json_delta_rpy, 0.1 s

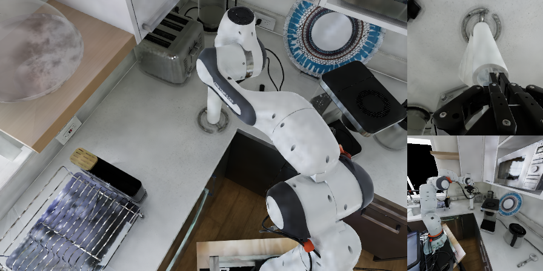R 654 213 309, 18 13 -97, -58 82 1, 10. Camera 7 275 1143, 45 -1 -89, -3 -100 0

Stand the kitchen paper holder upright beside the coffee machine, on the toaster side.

{"arm": {"grip": 0.00}}
